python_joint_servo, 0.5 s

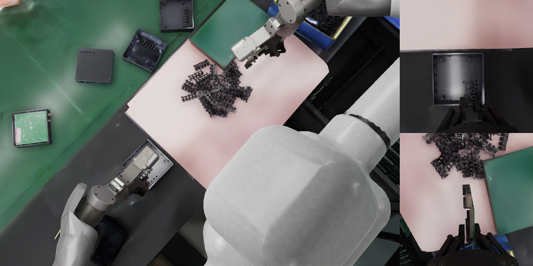R joints 31 96 -58 -123 17 36 49, 270 -346 158, 9 9 -99, 98 -21 7, 14. L joints -85 60 123 -118 -43 31 -25, 283 138 93, 1 -40 -92, -100 -3 0, 16. Camera 132 68 1154, 11 -12 -99, -73 -68 0
right.servo_j([0.547, 1.669, -1.019, -2.151, 0.291, 0.627, 0.862])
right.gripper.move(0.014)
left.servo_j([-1.490, 1.052, 2.145, -2.052, -0.751, 0.535, -0.433])
left.gripper.move(0.016)

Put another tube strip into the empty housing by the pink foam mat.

right.gripper.move(0.000)
left.servo_j([-1.520, 1.079, 2.179, -2.029, -0.679, 0.469, -0.515])
left.gripper.move(0.000)
